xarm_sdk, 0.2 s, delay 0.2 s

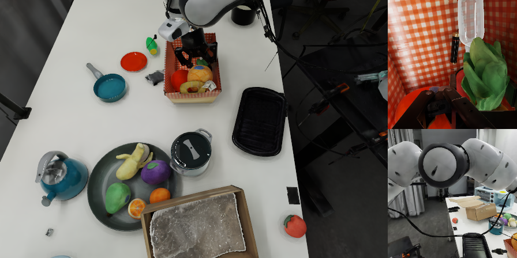R 581 -357 62, -16 25 -95, -82 51 27, 59. Camera 838 122 677, -19 -41 -89, -90 43 0
arm.set_servo_cartesian([581.1, -357.0, 62.1, 164.2, 7.2, -124.0])
arm.set_gripper_position(567)

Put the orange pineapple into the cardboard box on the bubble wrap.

arm.set_servo_cartesian([580.1, -357.2, 64.3, 164.3, 7.3, -123.4])
arm.set_gripper_position(569)
